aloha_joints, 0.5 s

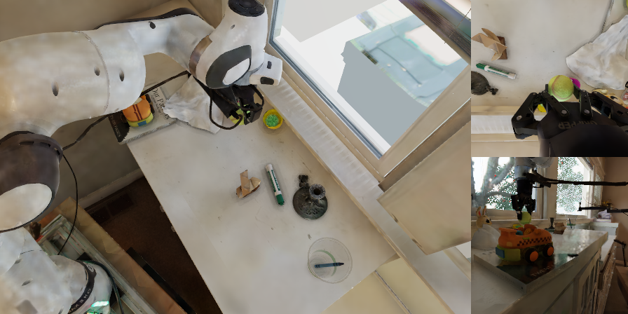R joints -3 11 -2 -109 1 120 10, 604 -42 88, 0 1 -100, 24 97 1, 62. Camera 203 -356 811, 35 29 -89, 65 -76 1
[-0.047, 0.186, -0.028, -1.901, 0.012, 2.100, 0.175, 0.71]

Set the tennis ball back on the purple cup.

[-0.009, 0.254, -0.010, -1.784, 0.003, 2.048, 0.266, 0.26]
